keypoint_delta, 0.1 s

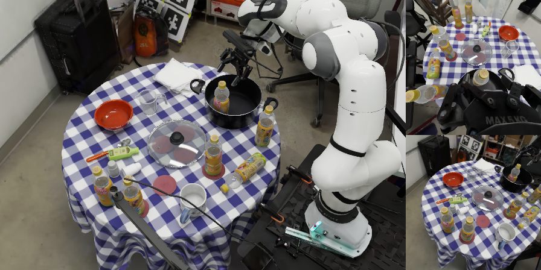R 87 1044 1086, -54 76 -36, -57 -2 82, 84. Camera 1276, 0 79 61, 100 0 0

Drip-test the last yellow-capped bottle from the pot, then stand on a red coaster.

R551511534500499499502504501
